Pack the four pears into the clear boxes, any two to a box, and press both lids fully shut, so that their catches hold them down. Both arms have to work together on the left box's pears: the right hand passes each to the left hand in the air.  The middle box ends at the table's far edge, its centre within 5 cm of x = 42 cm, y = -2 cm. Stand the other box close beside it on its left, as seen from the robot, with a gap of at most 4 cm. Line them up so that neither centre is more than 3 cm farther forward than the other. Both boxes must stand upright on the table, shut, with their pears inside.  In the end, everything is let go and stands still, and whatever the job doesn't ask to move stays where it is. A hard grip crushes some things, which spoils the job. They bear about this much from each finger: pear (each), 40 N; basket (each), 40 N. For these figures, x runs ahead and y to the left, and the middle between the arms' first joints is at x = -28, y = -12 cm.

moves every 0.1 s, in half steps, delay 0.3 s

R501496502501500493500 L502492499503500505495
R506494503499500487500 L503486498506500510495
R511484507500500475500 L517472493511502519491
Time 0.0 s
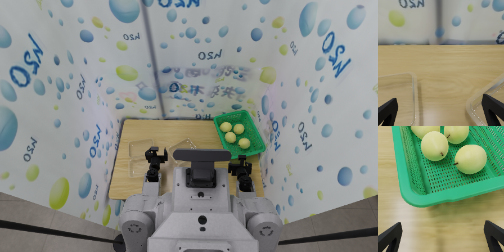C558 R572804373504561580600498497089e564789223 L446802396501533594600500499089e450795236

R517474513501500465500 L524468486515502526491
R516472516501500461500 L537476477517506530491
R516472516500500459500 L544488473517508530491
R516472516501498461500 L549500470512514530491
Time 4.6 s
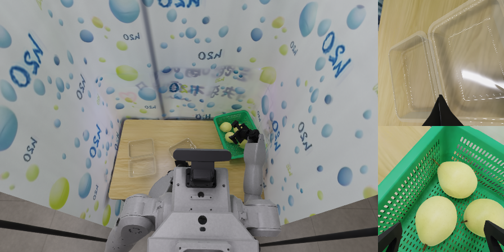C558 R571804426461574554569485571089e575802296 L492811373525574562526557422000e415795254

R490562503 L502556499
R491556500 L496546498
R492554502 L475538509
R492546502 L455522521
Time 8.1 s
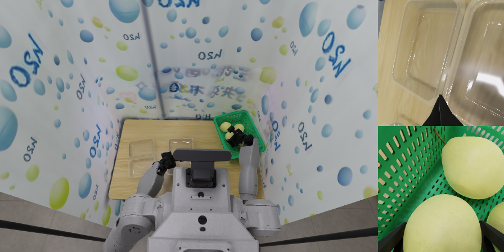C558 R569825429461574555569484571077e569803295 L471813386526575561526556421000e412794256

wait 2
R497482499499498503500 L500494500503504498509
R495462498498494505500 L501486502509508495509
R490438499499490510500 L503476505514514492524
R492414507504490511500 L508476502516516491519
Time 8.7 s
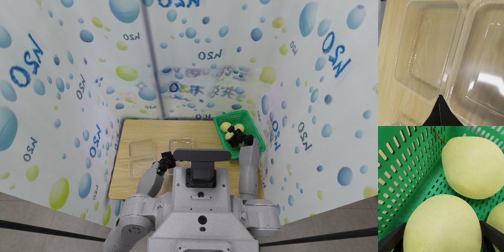C558 R568825429460574554569485571077e569803295 L471812387526574562526556422001e411793256

R489398513508490509500 L508476502517516493510
R496424518509496504500 L504486500510510497500
R488432511506496506500 L508486502509510495519
R475428500503492510500 L513480506514514492519
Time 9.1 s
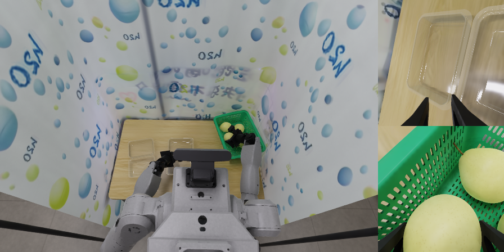C558 R565816425450572547564494577077e571802296 L471807388537565566521564426025e410792254

R464412497505488513500e529492518 L512476509517516490510
R480428509508494507500e529492515 L506488503510512494500
R479438503506494503500 L508490507509512495520
R468440495504492507500 L513486511514514492520
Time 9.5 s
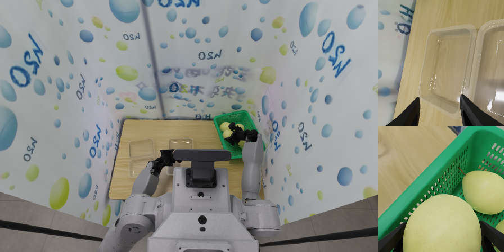C558 R560805424442569544560499580077e574802298 L474802389546557568517570430043e408791254

R448428490504488511500 L515480514518516492510
R461442499505492509500 L508488509511510496500
R458450499505494509500e514496508 L510486510510510494519
R445454492504492511500e514498504 L516482516516514491519
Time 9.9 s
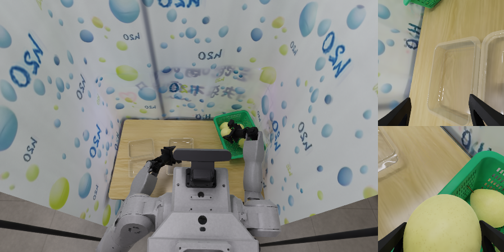C558 R556798422438567541556501583077e577801299 L476800390554550567514574434061e406791254

R436452484504488511500 L517480518517516490510
R461462492504494507500 L510488513510510494500
R455470493505494509500 L512488514510510494510
R436470488504490511500e494500501 L518484515514514492510
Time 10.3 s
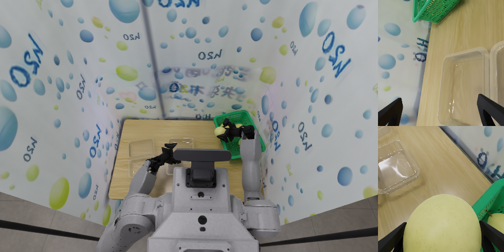C558 R543791418430562535549506587077e577801300 L479797393563540566511580441080e405790256

R421468483503488514500e492500502 L522484518517518490506
R449474487502492508500 L514488513512512493500
R460482495502494508500 L514490513510510494500
R443486493503492510500 L520486514514514492500
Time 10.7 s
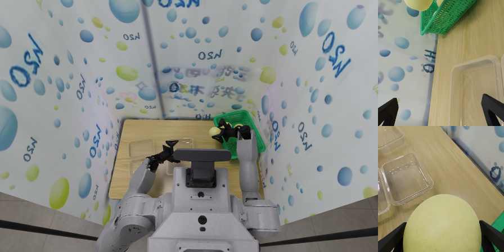C558 R534788416425557532544508589077e575801300 L481795395570533563510584446089e404791259

R422486489503490514500 L523484517517518490500
R440486491502492512500e484502500 L512490514512510493500
R451492495501494511500e492500502 L512490514510508494500
R461502499502494508500 L518490511510512494500
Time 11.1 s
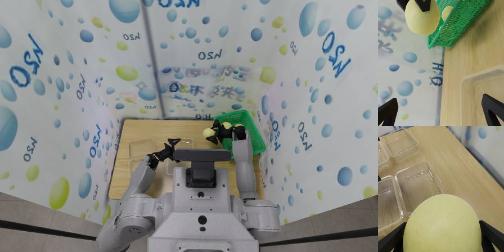C558 R521787413419553526537512592077e572802299 L485792397579522558508589454089e404792264

R460500502502494508500 L518492511510512494500
R458496499502494508500 L510488513510508494500
R460488498502494508500 L509492508509506495500
R475488500504498507500 L508494507505504497500
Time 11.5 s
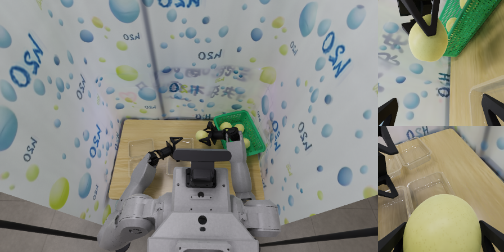C558 R514789411416549522533514593077e569802298 L488791399583517553508591459089e404792268

R481490504505498504500 L509496504504504495500
R484490504503498505500e503498505 L506494503504504495500
R484490504503498505500e504498507 L506496503504504495500
R484488504505498504500 L509494504505504497500
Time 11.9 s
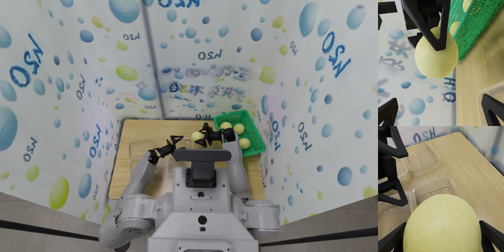C558 R507791410413546519529516594077e565802298 L489790400585513551508592463089e404793271

R485488506504498502500 L509494504505504497500
R485490506502498503500 L509494504504504495500
R491486508 L506496503
R492482507505500504500 L505498502
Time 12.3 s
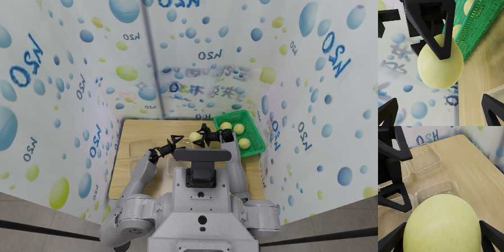C558 R504792409412544517527517595077e565803298 L490790401587511549508593465089e404793272

R495478507506500503500 L504496500
R495480507 L504496500
R497482506
R497480506
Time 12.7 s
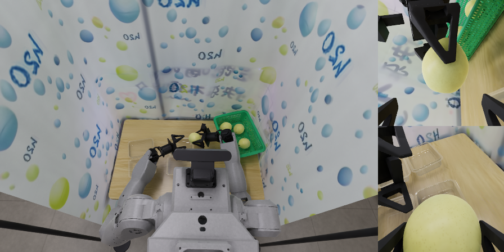C558 R503793409412544517527517595077e564803298 L490790401587509548509594466089e405793273

R496482505
R498486504
R499494503
hold
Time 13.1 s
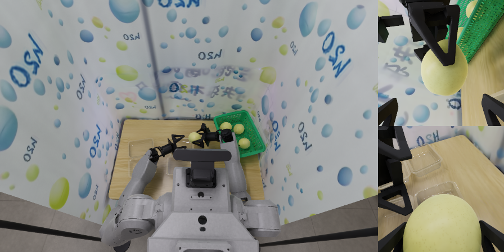C558 R503792409412543517527516595077e564803298 L490789401587509548509594466089e405793274

hold
L523502512
L545506523
L539502519
L529498518
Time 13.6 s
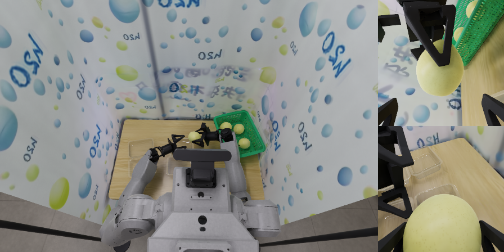C558 R503790410411543518526516595077e564802298 L491789401587509548509594466089e405794274

L523504521
L525506520
L527502515
L520504511
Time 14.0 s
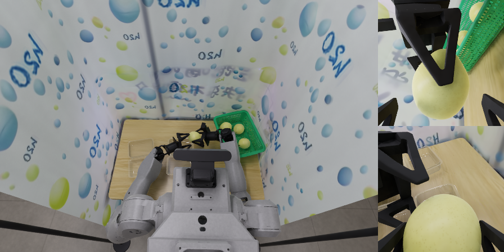C558 R503790410411543518526516595077e564802298 L499790405588507548510594467089e411796278

L509506508
L508506507
L508506507
L512506509
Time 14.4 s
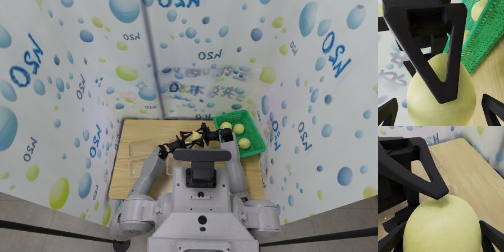C558 R503790410411543518526516595077e564802298 L503790407588507548511594467089e414798281

L514504508
L509506508
L504506502499500503495
L500506500498500504495
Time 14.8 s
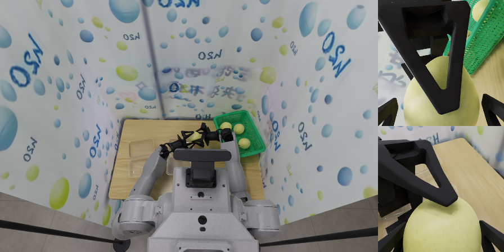C558 R503790410411543518526516595077e564802298 L506790409588507548511594467089e416798283

L498506501498500504491
L498504501499500503491
L499502498499500503491
L499502498498500501491
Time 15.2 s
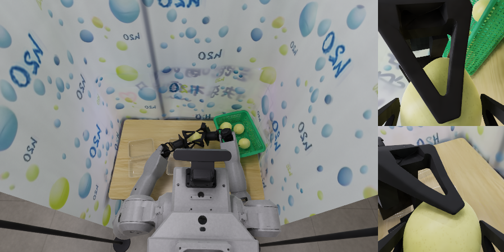C558 R503790410411543518526516595077e564802298 L507791410588508548510594467081e417799284

L498504501498500501491
L500504500500500500495
L500502500500500500495
L500500500500500500495
